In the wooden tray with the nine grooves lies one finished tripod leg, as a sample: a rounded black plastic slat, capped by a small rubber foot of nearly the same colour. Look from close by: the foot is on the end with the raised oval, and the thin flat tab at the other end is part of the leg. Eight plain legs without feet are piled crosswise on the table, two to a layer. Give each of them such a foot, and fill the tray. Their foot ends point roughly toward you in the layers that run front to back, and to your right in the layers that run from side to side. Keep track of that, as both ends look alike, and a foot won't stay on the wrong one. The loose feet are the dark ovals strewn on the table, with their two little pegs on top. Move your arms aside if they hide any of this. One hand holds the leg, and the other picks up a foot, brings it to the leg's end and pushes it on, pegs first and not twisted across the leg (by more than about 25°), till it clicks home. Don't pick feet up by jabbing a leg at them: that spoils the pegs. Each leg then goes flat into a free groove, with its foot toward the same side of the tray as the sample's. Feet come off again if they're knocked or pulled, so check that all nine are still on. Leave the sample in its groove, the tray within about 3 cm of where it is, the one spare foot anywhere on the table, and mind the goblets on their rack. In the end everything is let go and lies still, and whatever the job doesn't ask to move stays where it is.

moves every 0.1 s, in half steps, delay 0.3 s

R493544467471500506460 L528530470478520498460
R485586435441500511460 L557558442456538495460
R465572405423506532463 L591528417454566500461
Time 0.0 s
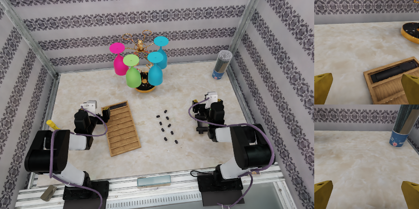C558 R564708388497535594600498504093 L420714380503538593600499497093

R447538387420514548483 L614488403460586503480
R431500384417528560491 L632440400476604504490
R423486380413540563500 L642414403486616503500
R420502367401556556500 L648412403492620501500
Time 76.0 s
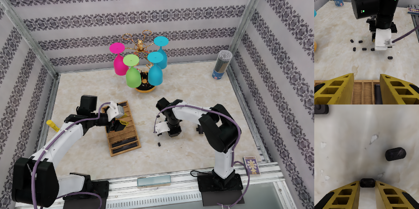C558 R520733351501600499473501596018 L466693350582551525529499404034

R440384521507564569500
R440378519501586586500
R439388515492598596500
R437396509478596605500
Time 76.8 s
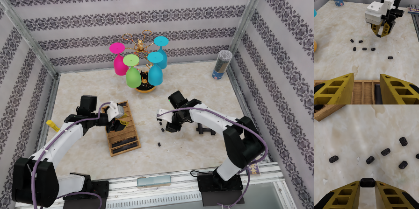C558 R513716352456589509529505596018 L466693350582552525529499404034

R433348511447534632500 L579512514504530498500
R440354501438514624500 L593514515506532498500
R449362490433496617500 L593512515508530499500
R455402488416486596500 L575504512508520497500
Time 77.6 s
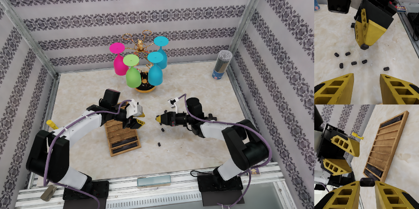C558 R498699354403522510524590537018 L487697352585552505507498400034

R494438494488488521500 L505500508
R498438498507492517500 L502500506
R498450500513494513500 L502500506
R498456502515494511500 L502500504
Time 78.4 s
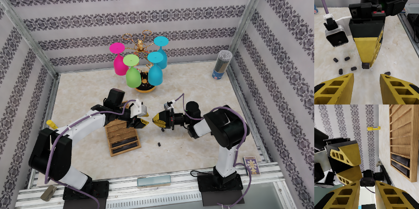C558 R495699353400504496504600492018 L490697352585552505506499400034

R500492502
R500492500
R500494500
R500494500
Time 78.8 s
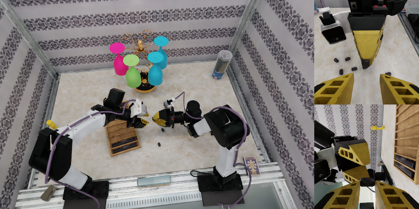C558 R495696353400502495502600496018 L490697353585552505506499400034

R500496500
hold
hold
hold
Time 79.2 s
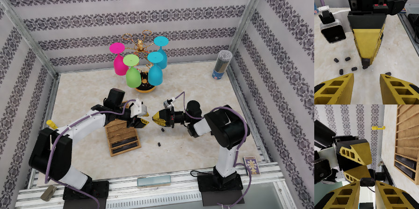C558 R495695353400501495501600497018 L490697353585552505506499400034

hold
L504500502
L510500507502500500500
L520498506
L526498504
L522498502500500498500
L516498503
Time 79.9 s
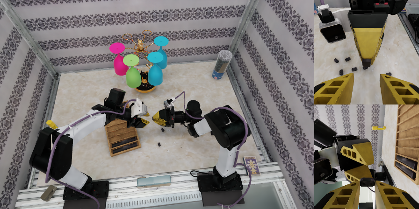C558 R495695353400501495501600497018 L491697353585552505506499400034

L508498505
L504498504
L502498504
L502498504
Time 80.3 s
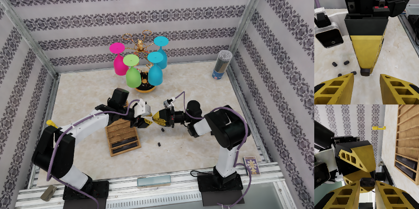C558 R495695353400501495501600498018 L494697353585552504505499400034

hold
L500498502500500500473
L500498500500500500473
L500500500500500500487
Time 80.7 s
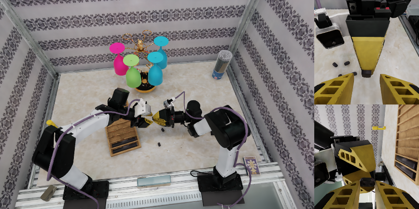C558 R495695353400501495501600498018 L495697353586551505506499400034

hold
hold
hold
L500500500500500502504
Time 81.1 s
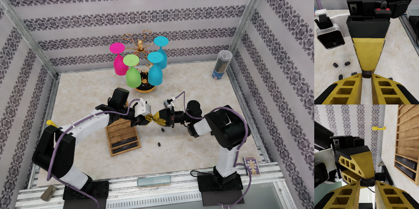C558 R495695353400501495501600498018 L495697354586551505506499400010

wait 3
R500502500500500500521
R500502500500500500521
R500502500500500500513
L496506494
L497506492
L496506494
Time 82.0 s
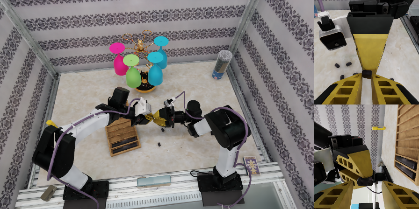C558 R495695353400501495501600498037 L495696354586551506506501400010

R508510501496500498500 L491500491496502498500
R516518499490500495500 L485492489496504498500
R545546512475516484500 L474472498499498488500
R572572524464532475500 L465450505502494478500
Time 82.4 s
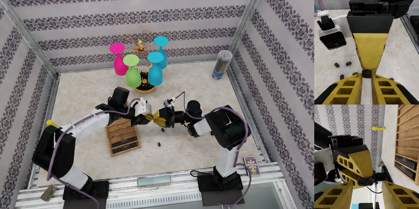C558 R495695353400501495501600497037 L495696354585552505506500400010

R609580521471552456500 L453438508487478463500
R631578514485566439500 L448436502470464453500
R648566508507564414500 L449444488444458441500
R656570504516560395500 L451446486427456434500
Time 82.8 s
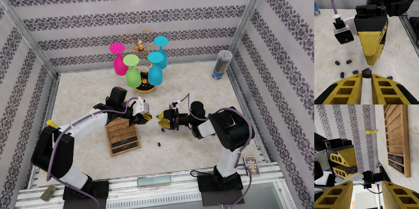C558 R503702354401509504509598485037 L492695355586550507510497401010

R662582505512542373500 L451446484415460429500
R668586503503530358500 L449440484411464427500
R666580509494508351500 L447440480405472426500
R664570507486492350500 L446444478403478426500
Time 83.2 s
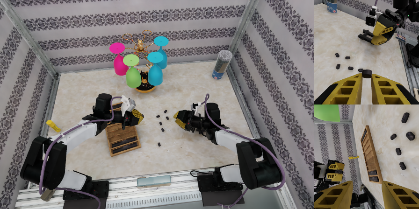C558 R524704357417540540537592486037 L483693354593533518530464412010

R644568509477476364500 L446462478397484432500
R623570512470466377500 L447486480389488437500
R590558505471468407500 L457496483406492450500
R562538503477472434500 L471492484429496462500
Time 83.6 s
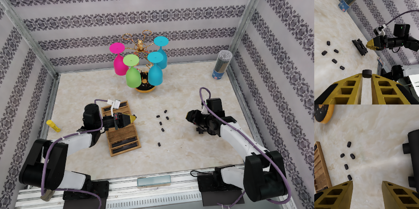C558 R544712361462580546585550485037 L474691352596513526525417450010

R538516501485482459500 L485480483464500475500
R522504504492488475500 L491482485483502485500
R514500503495494486500 L493488485495500492500
R508500503497498490500 L493494487
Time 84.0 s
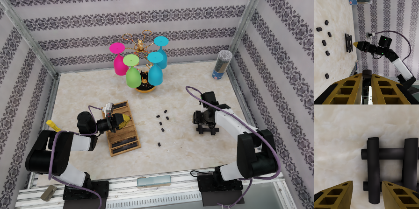C558 R557721363494595532600508495037 L468693352595504529506400497010

R506498504497500492500 L491496487
R504498504496500494500 L491498487
R502500504 L493498491
L496496494
